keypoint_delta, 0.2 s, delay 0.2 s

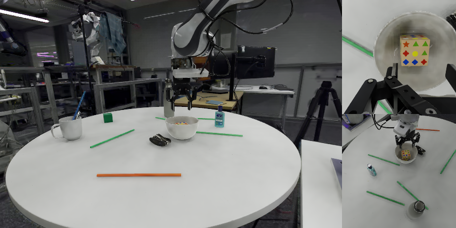R 44 166 746, 0 100 0, -97 0 -26, 70. Camera 299, 0 24 97, 100 2 0

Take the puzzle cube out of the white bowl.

R498558501496500499505501500
